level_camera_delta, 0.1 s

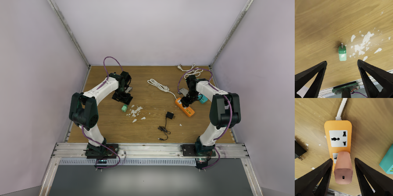R 286 796 424, -2 100 0, 80 2 60, 49. L -168 752 416, -1 100 -2, 91 0 -40, 70. Camera 849, 0 86 51, 100 0 0

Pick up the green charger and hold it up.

R500500500500500500502 L502522500500494500501
